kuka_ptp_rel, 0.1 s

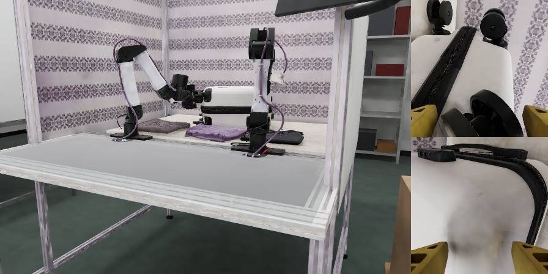R joints 12 92 79 -33 -9 81, 429 -182 202, 62 29 -73, -67 -29 -69, 50. L joints -39 82 24 47 -45 -106, 343 156 166, 99 6 -13, 12 14 98, 69. Camera -1213 -687 312, 88 44 -20, 45 -89 0

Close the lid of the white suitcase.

R: PTP_REL {A1 0.02, A2 -0.04, A3 -0.03, A4 -0.01, A5 0.09, A6 0.00}
R: GRIP(50.0)
L: PTP_REL {A1 4.07, A2 -2.13, A3 -1.50, A4 -0.07, A5 5.89, A6 1.17}
L: GRIP(67.9)
